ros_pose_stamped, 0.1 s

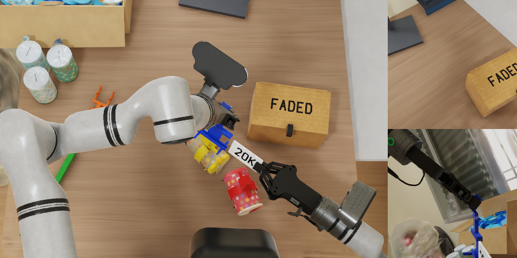R 304 -78 238, 60 80 0, 74 -55 -39, 2. L 392 -4 312, 37 -27 -89, -60 -80 -1, 20. Camera -6 51 1324, 34 0 -94, 1 -100 0
right_pose: {position: {x: 0.3037, y: -0.0777, z: 0.2382}, orientation: {x: -0.682, y: -0.184, z: -0.557, w: 0.437}}
right_gripper: {position: 0.0023}
left_pose: {position: {x: 0.3924, y: -0.0037, z: 0.3124}, orientation: {x: 0.921, y: -0.308, z: 0.226, w: 0.071}}
left_gripper: {position: 0.0196}

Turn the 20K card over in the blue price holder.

right_pose: {position: {x: 0.3025, y: -0.0816, z: 0.2382}, orientation: {x: -0.696, y: -0.120, z: -0.515, w: 0.485}}
right_gripper: {position: 0.0000}
left_pose: {position: {x: 0.3921, y: -0.0036, z: 0.3123}, orientation: {x: 0.921, y: -0.308, z: 0.226, w: 0.072}}
left_gripper: {position: 0.0000}
